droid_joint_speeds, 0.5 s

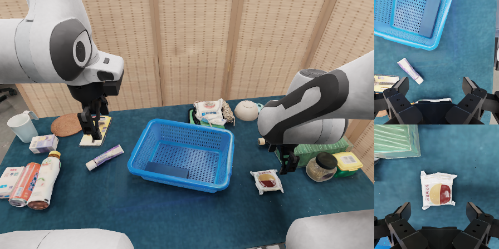R joints -5 -18 2 -166 1 148 37, 342 -269 132, 0 0 -100, -100 -7 0, 85. L joints -1 -42 1 -152 1 113 44, 339 253 322, 4 1 -100, -100 -1 -4, 85. Camera -106 46 737, 72 -3 -69, -4 -100 0

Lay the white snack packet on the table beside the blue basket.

done
